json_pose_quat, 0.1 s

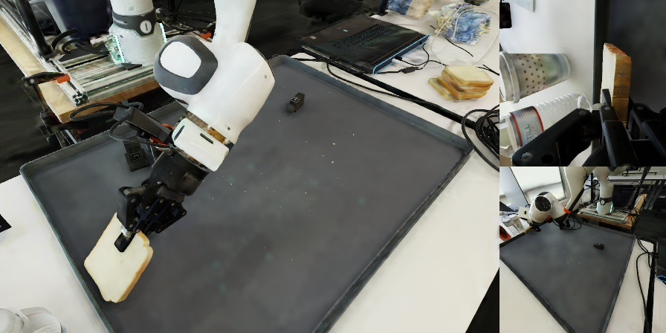R 600 -352 54, 2 -81 -58, -1 58 -81, 12. Camera 893 -380 466, -50 48 -72, 67 74 3
{"arm": {"position": [0.600, -0.352, 0.054], "rotation": [0.007, -0.008, 0.889, -0.458], "gripper": 0.012}}

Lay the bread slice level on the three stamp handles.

{"arm": {"position": [0.597, -0.338, 0.088], "rotation": [0.003, -0.005, 0.883, -0.469], "gripper": 0.011}}
